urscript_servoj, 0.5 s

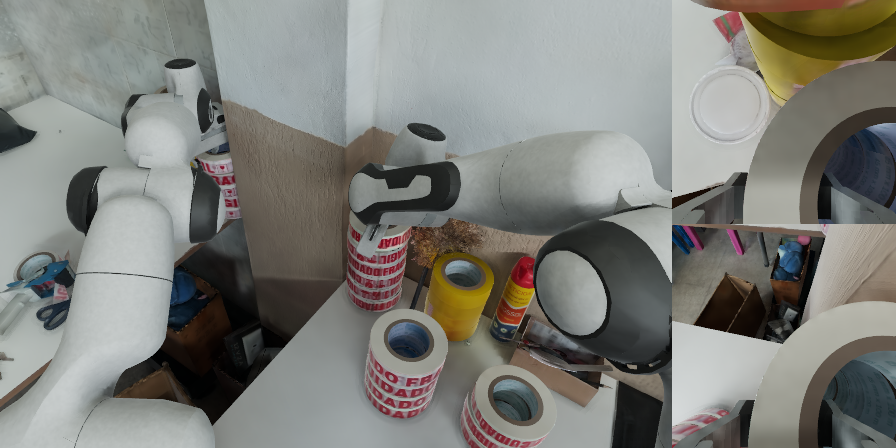R joints 22 26 13 -103 11 138 -11, 556 94 236, 2 28 -96, 99 -13 -2, 33. L joints 13 56 15 -54 -13 117 15, 758 603 223, 13 7 -99, 82 -57 7, 36. Camera -126 -6 873, 73 19 -66, 26 -97 0
servoj([0.3793, 0.4577, 0.2280, -1.7996, 0.1883, 2.4128, -0.2004]) # right
rq_move(146) # right
servoj([0.2293, 0.9805, 0.2654, -0.9377, -0.2242, 2.0412, 0.2661]) # left
rq_move(138) # left

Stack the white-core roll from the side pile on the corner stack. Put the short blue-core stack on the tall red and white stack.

servoj([0.3816, 0.4796, 0.2281, -1.7969, 0.1869, 2.4499, -0.2051]) # right
rq_move(0) # right
servoj([0.2246, 0.9772, 0.2644, -0.9619, -0.2279, 2.0814, 0.2752]) # left
rq_move(0) # left
